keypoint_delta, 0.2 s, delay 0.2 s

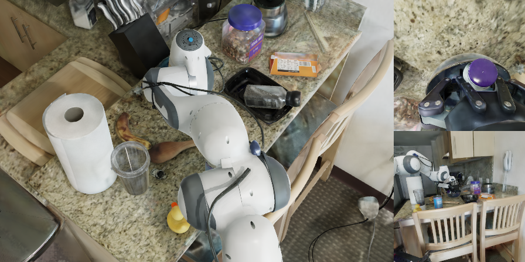R -61 1072 920, -11 94 33, -99 -10 -6, 51. Camera 1124, 0 82 57, 100 0 0

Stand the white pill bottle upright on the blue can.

R500485498463498497543506501
